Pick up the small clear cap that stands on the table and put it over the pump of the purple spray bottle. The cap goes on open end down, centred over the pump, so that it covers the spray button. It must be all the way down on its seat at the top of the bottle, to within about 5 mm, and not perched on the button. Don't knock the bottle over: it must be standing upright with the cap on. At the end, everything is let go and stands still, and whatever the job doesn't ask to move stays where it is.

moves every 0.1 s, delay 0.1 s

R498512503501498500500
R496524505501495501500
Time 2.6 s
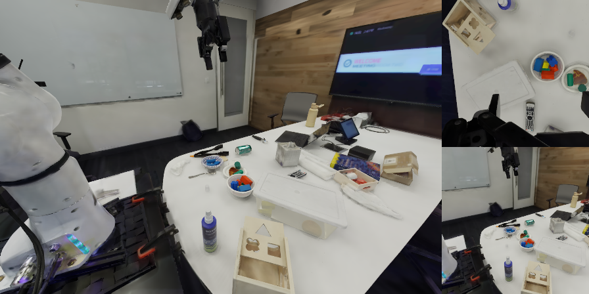C527 R497504387515598484449522583088e396440317

R492543510502491501495
R489557514504488502495
R486569516505485503492
R484575517506484503500
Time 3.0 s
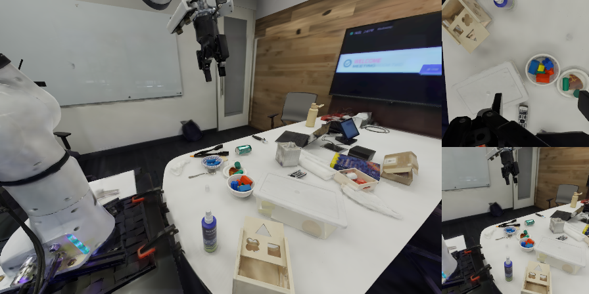C527 R495518391515598486441520579083e397440317

R483578517506483503492
R483579516506483503500
R484579516506483503493
R485578516506483503500
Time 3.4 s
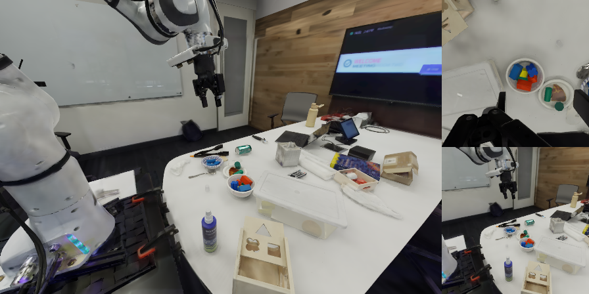C527 R491542396514599493429516569074e400440319

R485578517507483504493
R486578517507483504500
R487578517506483504493
R489579517506483503500
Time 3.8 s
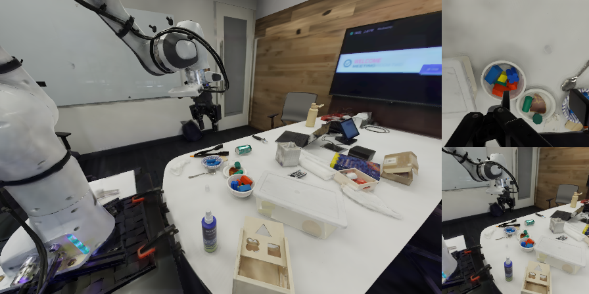C527 R486566401512599500418510556067e409440326

R490579518506483503492
R490580518506483504500
R492581518505483504493
R493581518505483503500
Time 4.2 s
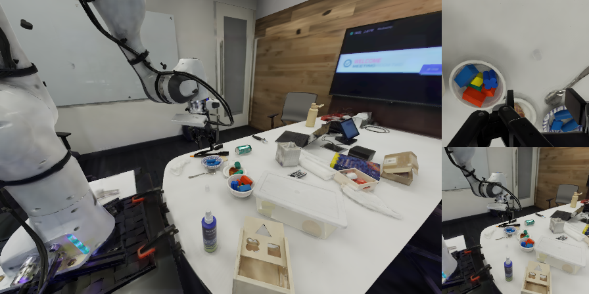C527 R482589405508599506409505542058e424445337

R495582518505484503494
R498582519505485503500
R502578519504489502500
R505574519503493500500
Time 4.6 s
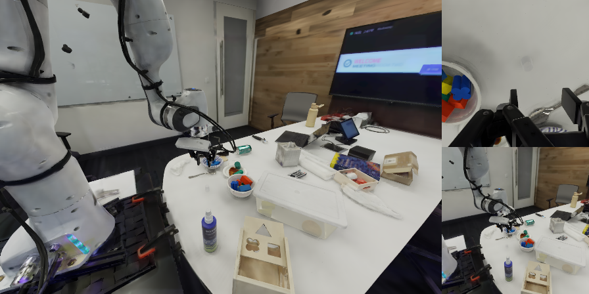C527 R478613409503599511404500529052e440456350

R508564516502496499500
R508555514501497498500
R508540512501497498500
R508529510501497498500
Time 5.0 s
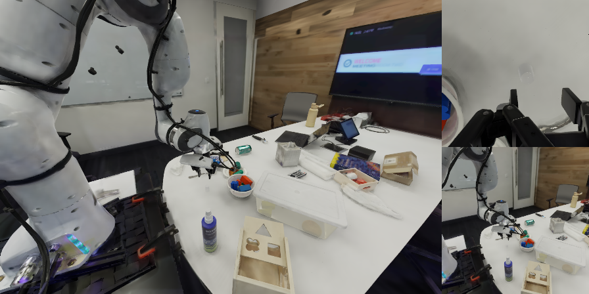C527 R478630412502599512404498527052e450468360

R508516507501498498500
R508507504500498498500
R507502503500498498500
R506500502500498497500
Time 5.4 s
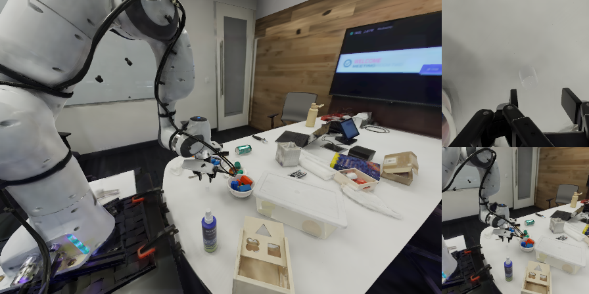C527 R479634414502599512404498527052e453473363

R505499501500498498500
R504500500500498498500
R503500500
R503500500
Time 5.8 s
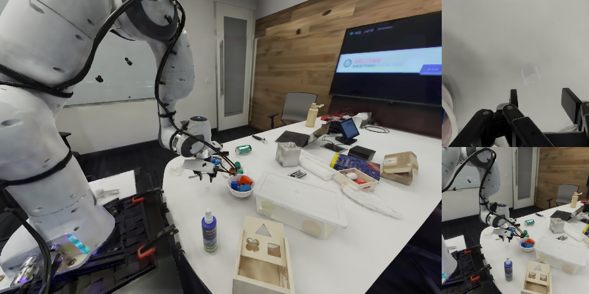C527 R480634414503599512403499526052e452473363

hold
hold
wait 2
R499510499
R499519498
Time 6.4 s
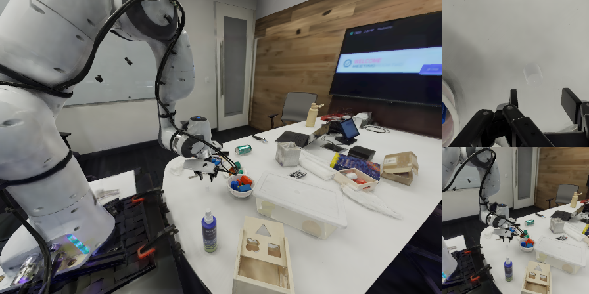C527 R480634414503599512403500525052e453474364

R499529500
R500535502
R501533504
R502529505
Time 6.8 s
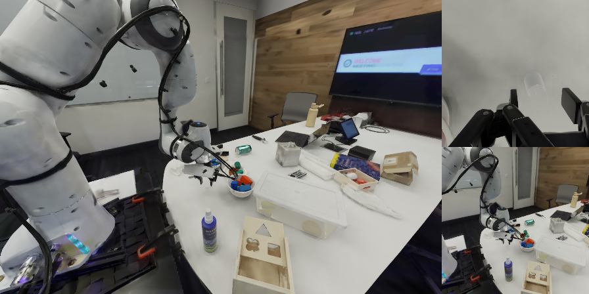C527 R479643413503599512403500525052e455479367

R502521504
R502513504
R502507503500500500460
R502502502500500500460
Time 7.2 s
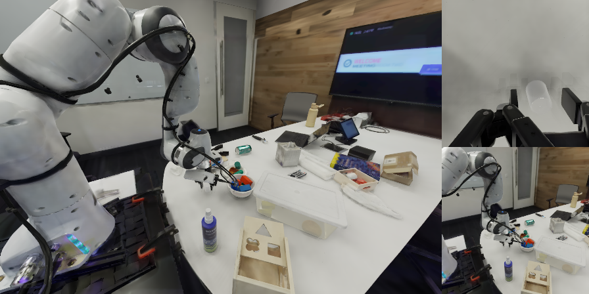C527 R480648414503599512403500525049e456485370

R501500502500500500460
R501500501500500500461
R500500500500500500472
R500500500500500500476
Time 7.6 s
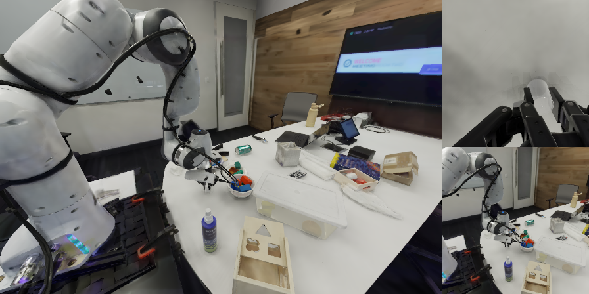C527 R480648414503599512403500525024e456485370

R499500500500500500476
R499500500500500500476
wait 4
R500489498
R499478497
R499459494
R498441490
R496424482
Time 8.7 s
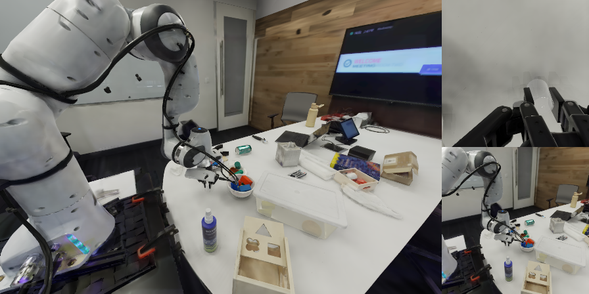C527 R481643416505599514403502525024e455480367

R494414473
R492432474498501503490
R492434464498500503490
R493435456498500503490
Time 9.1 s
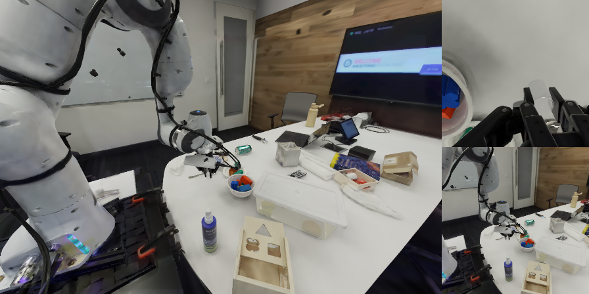C527 R483623412506599515403502526024e449465356

R495435443497499503490
R496450450497499502490
R498451442497499501490
R496461444497499501490
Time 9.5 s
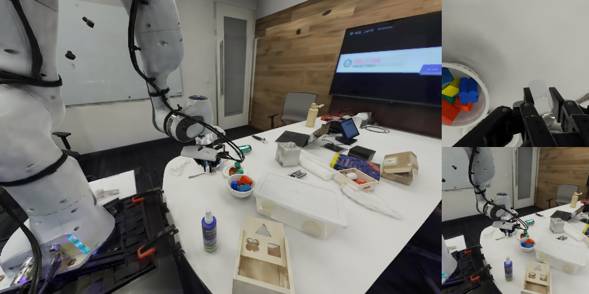C527 R484609401504599515403500526024e444454341

R496466442497499501490
R498469441497500501490
R496476452497500501490
R496479452497499500490
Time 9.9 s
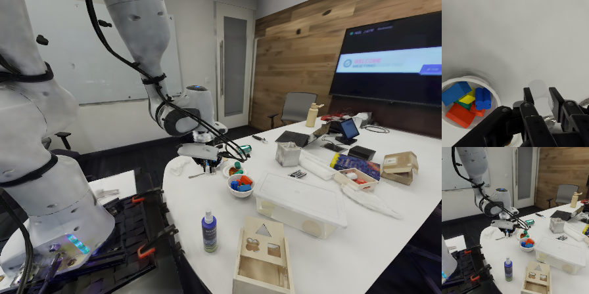C527 R486601387504599516403499526024e436447331

R496482451497499500490
R498482446497499500490
R498485454496499501490
R498486453497499501490
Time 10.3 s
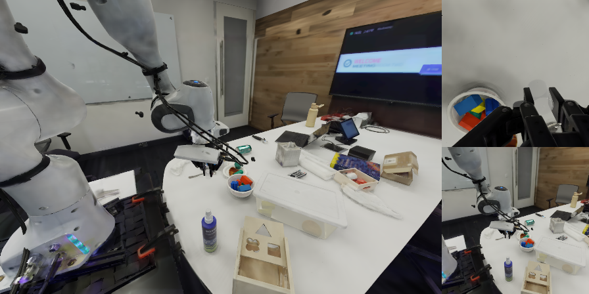C527 R487598375504599515403500526024e428444328

R498487453
R498488449
R498489456
R499491455
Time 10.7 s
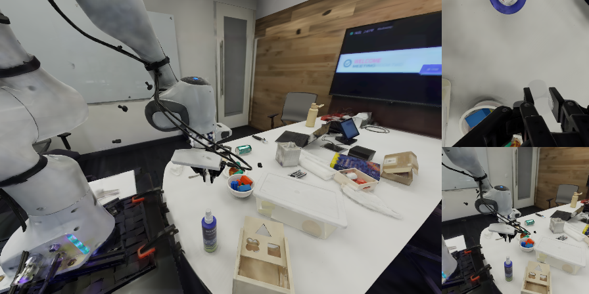C527 R488596362504599514403500525024e422442328

R499492456
R498494457
R498494462
R496494471
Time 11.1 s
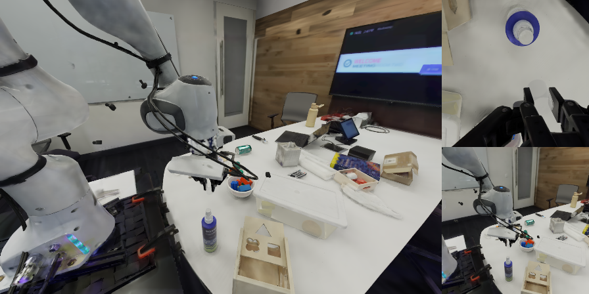C527 R489596351504599513403501525024e419441326

R496496477
R495497480
R495498482
R495498484
